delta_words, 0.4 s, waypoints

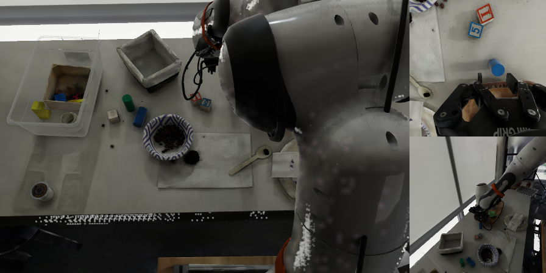R 88 772 590, -4 100 -1, 4 1 100, 51. Camera 870, -1 89 46, 100 1 0

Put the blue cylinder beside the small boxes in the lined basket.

R left 6 down 11 away 18 ccw 1 tipright 2 close 1
